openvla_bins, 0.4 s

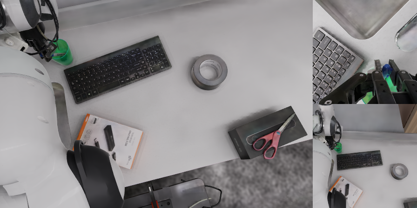R -361 -157 722, -11 43 89, -86 -50 14, 14. Camera 758, 0 -26 -97

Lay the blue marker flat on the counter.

122 126 86 128 128 128 1
